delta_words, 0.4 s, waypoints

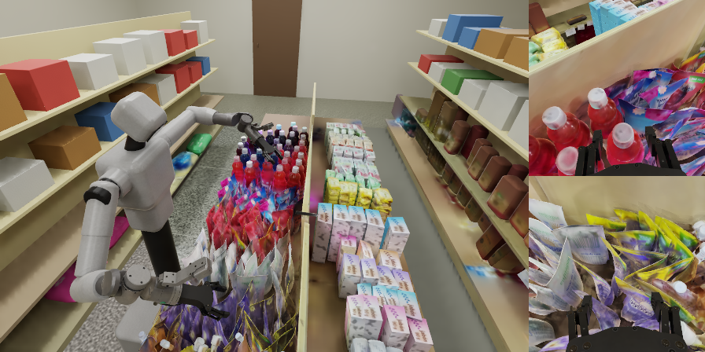R -113 737 467, 80 57 18, 21 1 -98, 72. L 64 686 1186, 64 48 -59, -68 0 -73, 54. Camera 974, 0 55 83, 100 0 0

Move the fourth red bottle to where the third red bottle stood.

L right 11 down 34 near 10 tipaway 0 open 1
